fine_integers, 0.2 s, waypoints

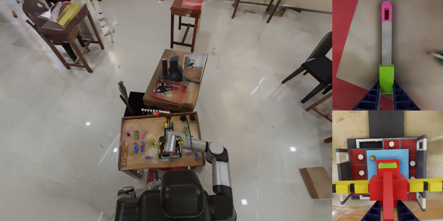R 412 -5 154, 27 1 -96, 0 -100 -1, 20. L 169 98 -212, 23 1 -97, 17 -99 3, 17. Camera 51 19 1338, 50 -1 -87, -4 -100 -2
41230,-479,15362,-31042,25,-4251,1991,16934,9783,-21249,30995,2680,3566,1664

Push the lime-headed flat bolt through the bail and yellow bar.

41215,-457,15369,-31044,43,-4238,0,16852,9788,-20455,31004,2683,3561,0
